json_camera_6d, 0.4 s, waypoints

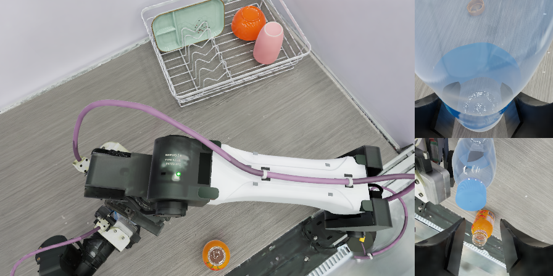R -95 135 534, -36 32 88, 44 -77 46, 46. L -181 172 682, 53 -63 56, 74 67 4, 54. Camera 758, 0 -33 -94
{"right": {"position": [-0.095, 0.135, 0.534], "rotation": [-0.822, -0.552, -0.142, 0.438, -0.771, 0.462], "gripper": 0.046}, "left": {"position": [-0.181, 0.172, 0.682], "rotation": [0.401, -0.394, -0.827, 0.744, 0.667, 0.043], "gripper": 0.054}}

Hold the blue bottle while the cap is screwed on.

{"right": {"position": [-0.080, 0.119, 0.504], "rotation": [-0.811, -0.549, -0.203, 0.413, -0.782, 0.467], "gripper": 0.046}, "left": {"position": [-0.192, 0.172, 0.681], "rotation": [0.054, -0.415, -0.908, 0.770, 0.596, -0.227], "gripper": 0.014}}
